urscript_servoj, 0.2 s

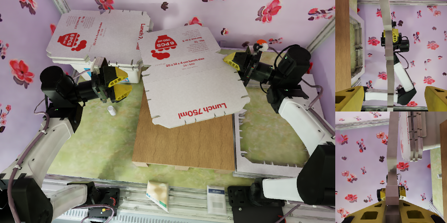R joints -4 86 57 25 -69 90, 395 -175 304, 43 90 -3, -7 0 -100, 8. L joints 0 76 48 29 75 -91, 320 136 313, 25 -97 0, 2 1 100, 59. Camera -6 10 803, 41 1 -91, -1 -100 -2
servoj([-0.0721, 1.5087, 0.9971, 0.4399, -1.1978, 1.5768]) # right
rq_move(233) # right
servoj([-0.0077, 1.3347, 0.8395, 0.5072, 1.3117, -1.5845]) # left
rq_move(92) # left

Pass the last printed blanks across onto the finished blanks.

servoj([-0.0739, 1.4940, 0.9954, 0.4782, -1.1928, 1.5906]) # right
rq_move(255) # right
rq_move(91) # left
